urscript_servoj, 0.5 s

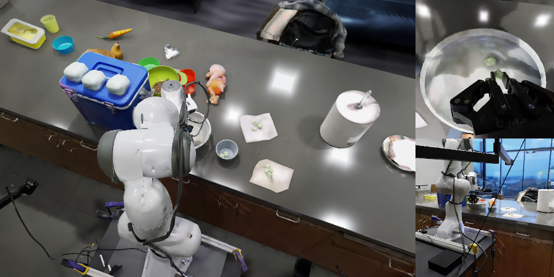R joints 4 3 12 -141 -1 145 16, 465 136 44, 1 0 -100, -2 100 0, 22. Camera -138 -203 1141, 49 16 -86, 32 -95 0
servoj([0.0779, 0.0590, 0.2070, -2.4575, -0.0255, 2.5393, 0.2789])
rq_move(190)

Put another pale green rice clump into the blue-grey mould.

servoj([-0.0192, -0.1565, 0.0982, -2.4599, 0.0245, 2.3238, 0.0350])
rq_move(188)
